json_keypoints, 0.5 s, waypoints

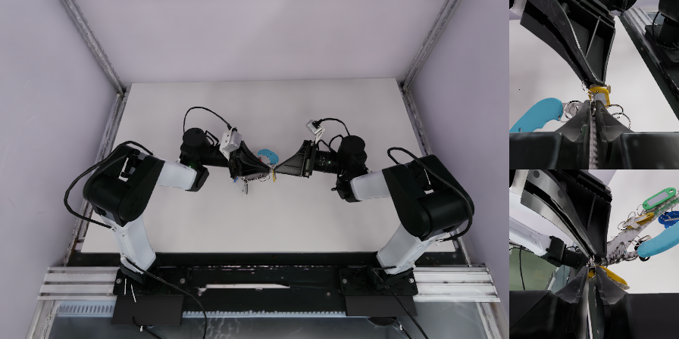R 278 -51 168, 22 98 -1, 51 -12 -85, 2. L 279 -5 167, -14 -99 4, -99 14 3, 2. Camera -115 -1 853, 49 3 -87, 0 -100 -3
{"right": {"points": [252.3, -168.5, 169.8, 272.6, -50.0, 177.8, 283.9, -52.7, 158.8]}, "left": {"points": [296.5, 113.8, 162.0, 268.5, -3.2, 167.1, 290.1, -6.4, 166.4]}}

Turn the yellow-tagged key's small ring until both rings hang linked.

{"right": {"points": [243.9, -165.5, 164.0, 276.6, -50.1, 175.2, 284.5, -52.3, 156.9]}, "left": {"points": [296.5, 113.8, 162.0, 269.4, -3.4, 167.1, 289.2, -6.3, 166.4]}}
